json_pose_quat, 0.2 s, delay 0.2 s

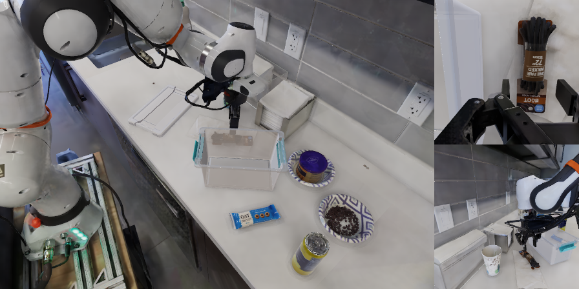R 556 63 79, -8 -9 -99, 47 87 -11, 56. Camera 213 -518 758, 29 59 -75, 90 -44 0
{"arm": {"position": [0.556, 0.063, 0.079], "rotation": [0.027, -0.245, -0.968, 0.051], "gripper": 0.056}}

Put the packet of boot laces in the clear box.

{"arm": {"position": [0.569, 0.063, 0.076], "rotation": [0.017, -0.252, -0.966, 0.058]}}
